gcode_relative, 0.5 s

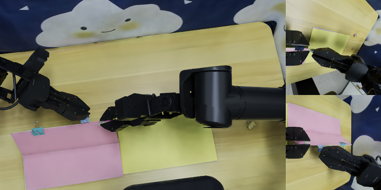R 293 109 124, -2 71 -70, 100 3 0, 9. L 325 168 140, -36 -71 -60, -85 -2 53, 14. Camera 156 25 1018, 22 -3 -98, -13 -99 0

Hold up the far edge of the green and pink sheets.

T1 G91 G1 X0.0 Y0.0 Z0.0 A0.0 B0.0 C0.0 S0.0
T2 G91 G1 X-6.4 Y-0.4 Z-10.2 A0.0 B0.0 C0.0 S0.0
